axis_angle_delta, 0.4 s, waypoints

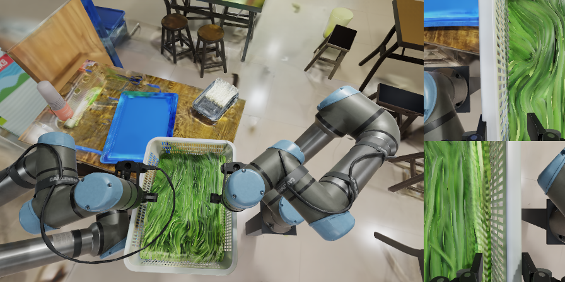R -11 -114 1040, 14 -1 -99, 0 -100 1, 44. L -13 183 1040, 20 0 -98, 0 -100 0, 44. Camera -162 -49 1755, 47 1 -88, 5 -100 1

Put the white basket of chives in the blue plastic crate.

right position: 11.8 -0.1 8.4; rotation: 0.98 0.12 -0.15 0.4; gripper: 0.4
left position: 12.0 -0.4 8.4; rotation: -0.85 -0.39 -0.35 0.3; gripper: 0.4
